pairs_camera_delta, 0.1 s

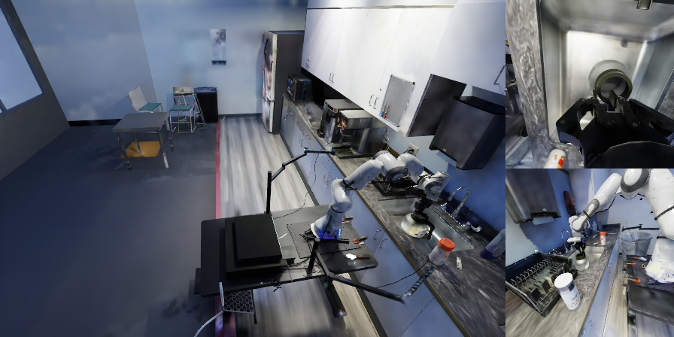R 1220 313 1715, -8 82 56, 97 -5 22, 36. Camera 1280, 0 -83 -56

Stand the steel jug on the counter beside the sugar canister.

position x=-1 y=+1 z=-3 rotation rx=-0.2 ry=+3.1 rz=+3.5 grip=+1
